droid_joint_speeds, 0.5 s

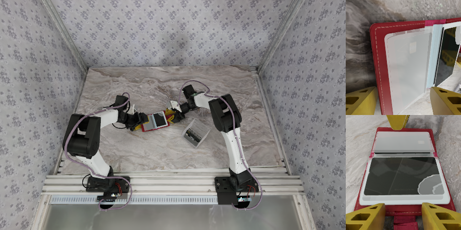R joints 25 136 91 -29 -61 -73, 361 26 16, -25 85 -46, 96 29 0, 35. L joints -11 98 49 -22 34 -32, 311 158 27, 17 -59 -79, 23 -76 61, 50. Camera -167 -1 955, 50 0 -87, 0 -100 0

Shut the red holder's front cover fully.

[0.00, 0.00, 0.00, 0.00, 0.00, 0.00, 0.63, -0.02, -0.07, 0.04, -0.01, 0.08, -0.09, 0.46]
